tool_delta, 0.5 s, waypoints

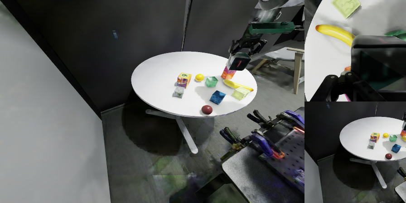R 480 269 561, -1 100 -1, -96 -1 28, 69. Camera 455, -6 71 70, 100 8 0

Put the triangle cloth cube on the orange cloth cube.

R529701511501500520460
